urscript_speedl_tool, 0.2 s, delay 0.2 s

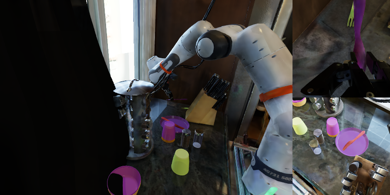R 197 434 991, 49 87 12, 20 2 -98, 20. Camera 532, 1 40 92, 100 -1 0

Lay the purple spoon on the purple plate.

speedl(in_tool([-0.050, 0.206, -0.028, -0.59, 0.15, 0.91]), a=5)
rq_move(255)
